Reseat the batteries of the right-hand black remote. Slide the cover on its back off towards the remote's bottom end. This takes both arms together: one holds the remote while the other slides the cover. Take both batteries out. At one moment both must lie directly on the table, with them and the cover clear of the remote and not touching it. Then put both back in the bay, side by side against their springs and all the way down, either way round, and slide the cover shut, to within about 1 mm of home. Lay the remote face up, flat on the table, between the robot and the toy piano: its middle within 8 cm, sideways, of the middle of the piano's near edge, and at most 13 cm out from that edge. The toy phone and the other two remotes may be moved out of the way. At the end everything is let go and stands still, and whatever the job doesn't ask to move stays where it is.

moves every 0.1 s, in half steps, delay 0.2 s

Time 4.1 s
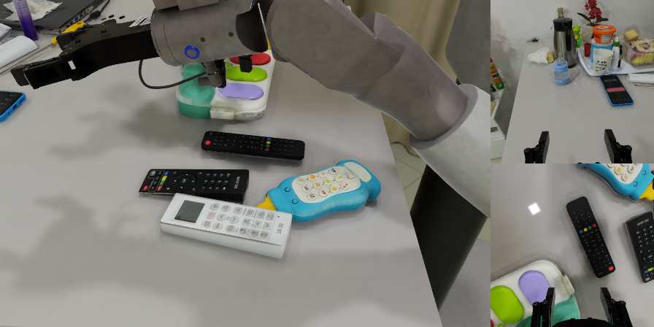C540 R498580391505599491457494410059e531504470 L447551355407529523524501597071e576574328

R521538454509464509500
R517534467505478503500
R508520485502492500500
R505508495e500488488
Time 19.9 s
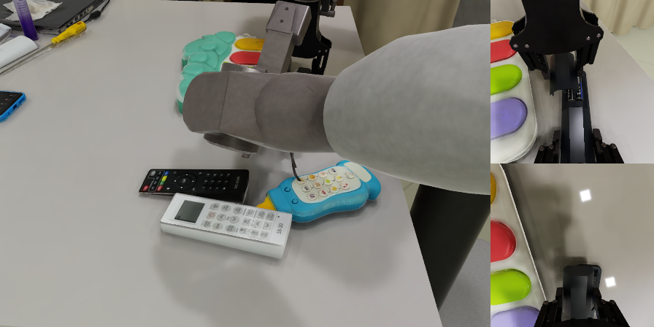C540 R519592418501600500595499470037e537479478 L520600398534557575591500458040e542523291

R410500508503480504500 L501504496
R425506510503486504500 L501504496
R458512504500492502500 L501504496
R478516503e491528505 L501504496
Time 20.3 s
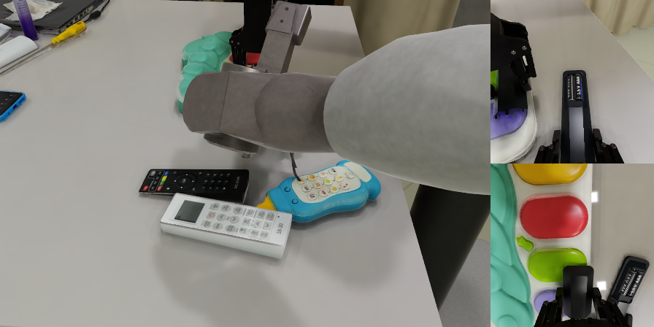C540 R503592418501600499599499485037e536478473 L520600398534557575591500458040e542523291

R494514501500500500514e494526511 L499504496
R500506498498502498510 L499504496
R500502498500500498506 L501504496
L501504496
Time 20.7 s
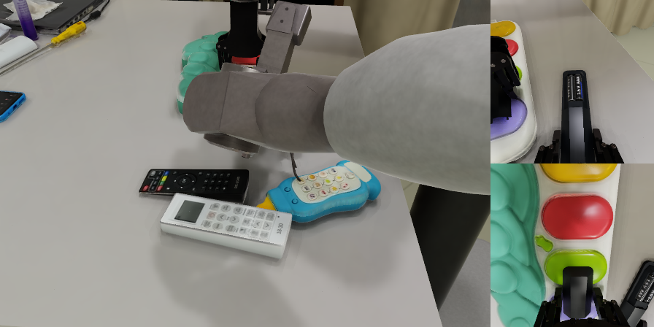C540 R500594419500600500599500486047e534481472 L520600398534557575591500458040e542523291

L499504496
L499504496
L501504496
L501504496
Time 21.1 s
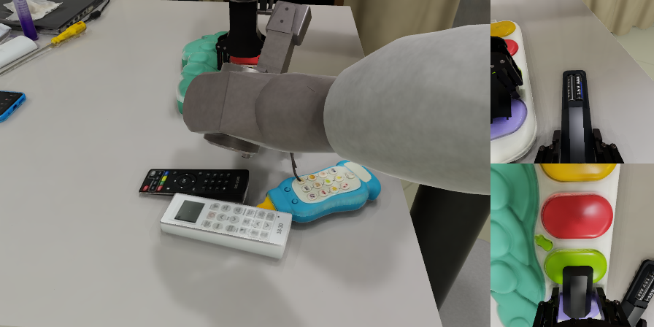C540 R500594419501600500599499486047e535480472 L520600398534557575591500458040e542523291

L499504496
L499504496
L501504496
L501504496
L499504496
L499504496
R500480500 L501504496
R500462500 L501504496
R512468498500504502500 L499504496
R527484494500508502500 L499504496
R561498487500516500495 L501504496
R580504482500526500495 L501504496
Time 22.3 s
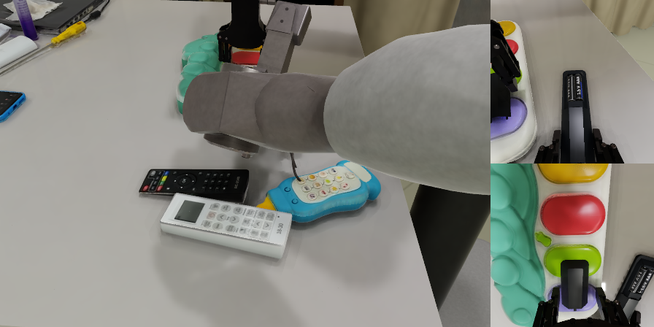C540 R503589418500600500599500483047e536480474 L520600398534557575591500458040e542523291

R596514477498528498492 L499504496
R596520477498528498492e501492494 L499504496
R578524484499518496492e501468469 L501504496
R548524499504508501492 L501504496
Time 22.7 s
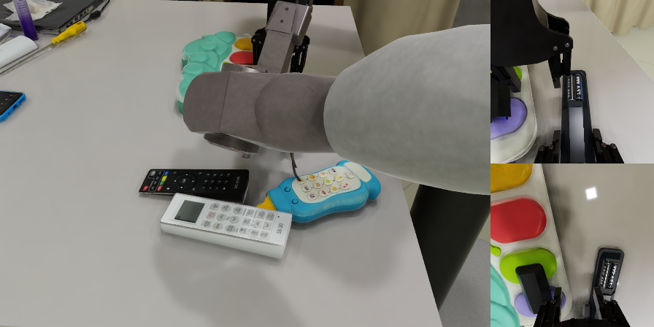C540 R520592413501600498592498462038e536483478 L520600398534557575591500458040e542523291

R523514503502504502492 L499504496
R511504504502500500492 L499504496
R498500502502500500493 L501504496
R498498502500500500495 L501504496
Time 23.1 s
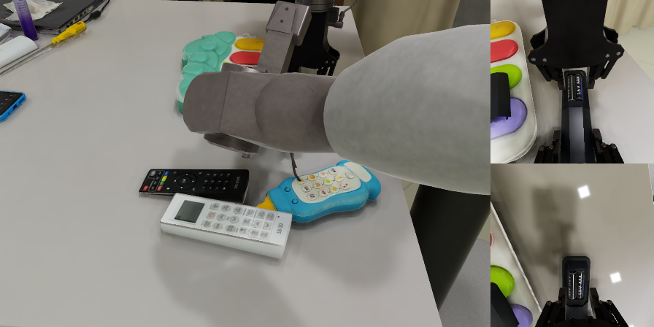C540 R526595413500600499591499459028e535480475 L520600398534557575591500458040e542523291

L499504496
L499504496
L501504496
L501504496
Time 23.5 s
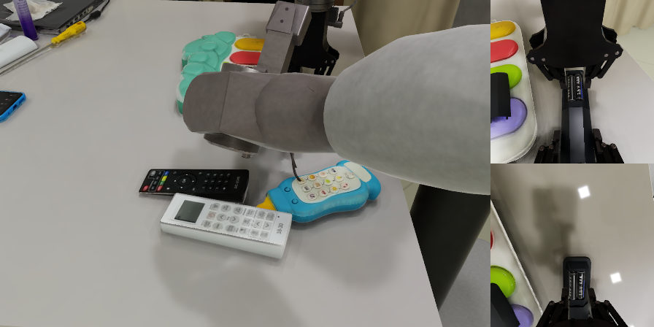C540 R526595413500600499591499459023e535480475 L520600398534557575591500458040e542523291

R500510500 L499504496
R500518500502500502500 L499504496
R502522500 L501504496
R504520499 L501504496
R502516500 L499504496
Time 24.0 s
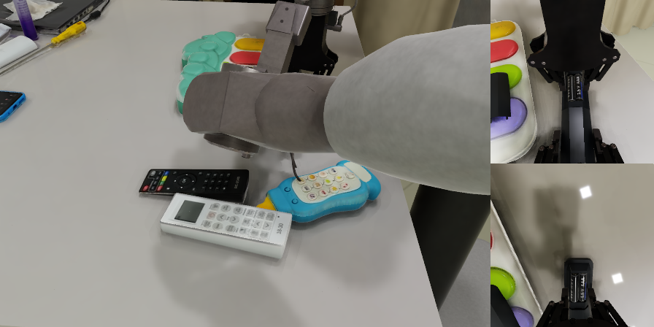C540 R526597413499600500591501459023e535481474 L520600398534557575591500458040e542523291

R500512500 L499504496
R498508500 L501504496
R498508500 L501504496
R500508500500500500477 L500504498
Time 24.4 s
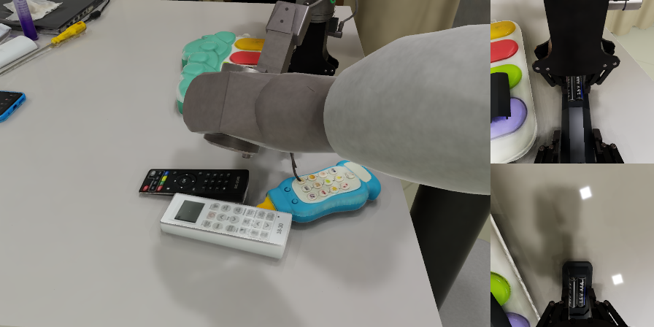C540 R526598413500600500591500459023e534482473 L520600398534557575591500458040e542523291

R500508500500500500477 L500504498
R500506500500500500482 L501504496
R500504500500500500482 L501504496
R500504500500500500482 L500504498
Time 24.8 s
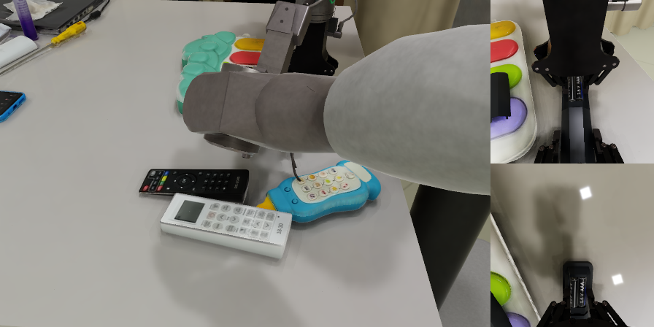C540 R526598413500600500591500459019e534482473 L520600398534557575591500458040e542523291

R500506500 L500504498
R500506500 L501504496
R500504500 L501504496
R500504500 L500504498
R500506500 L500504498
R500506500 L501504496
R500504500 L501504496
R500504500 L500504498
R500500500 L500504498
R500494502 L501504496
R500486502 L501504496
R500482500 L499504496
R500476500 L499506496
R500470498 L499508494
R500478498e507478495 L499508494
R498492500e503486493 L499506494
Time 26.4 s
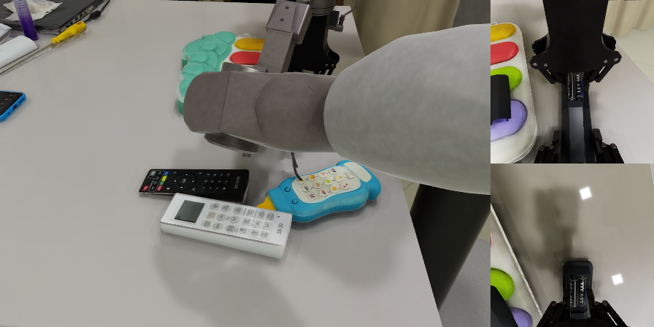C540 R527594413500600501591500459019e535480474 L520599399535557575591500458040e542523291

L499506496
L499506496
L499506496
L499506496
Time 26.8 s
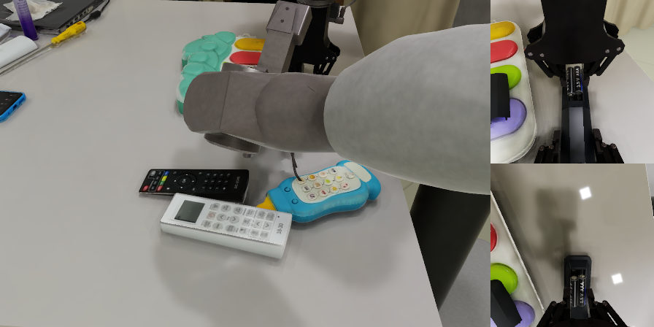C540 R526593413500600500591500459019e536477472 L520600398534557574591500458040e542523291

L499504496
L499504496
R516502487 L499506496
R534504474 L499506496
R548510468 L499504496
R549514464 L499504496
R540520472 L499506496
R531526479e484542488 L499506496
